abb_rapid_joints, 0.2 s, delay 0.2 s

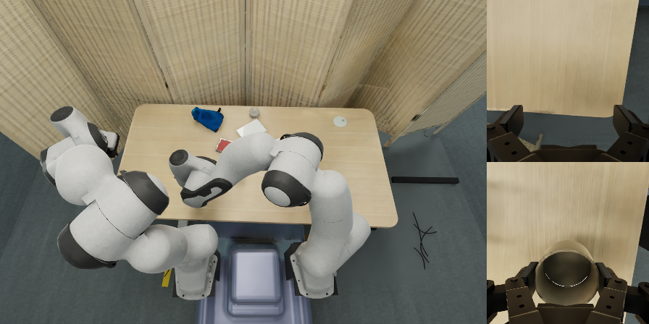R joints 37 27 24 -119 -15 144 116, 283 266 82, -2 2 -100, -100 1 2, 53. L joints 12 -10 30 -136 6 126 83, 349 574 258, 0 0 -100, -100 -1 0, 85. Camera -141 31 1173, 47 1 -88, -1 -100 -1
T_ROB_R: MoveAbsJ [37.0,26.9,23.9,-119.2,-15.5,143.5,116.5], vmax, fine, tool0;
T_ROB_R: g_MoveTo 53.4;
T_ROB_L: MoveAbsJ [12.3,-10.5,30.4,-135.5,6.4,126.1,82.6], vmax, fine, tool0;
T_ROB_L: g_MoveTo 84.9;

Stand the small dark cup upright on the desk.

T_ROB_R: MoveAbsJ [42.5,35.8,20.1,-111.1,-19.6,143.3,121.1], vmax, fine, tool0;
T_ROB_R: g_MoveTo 34.2;
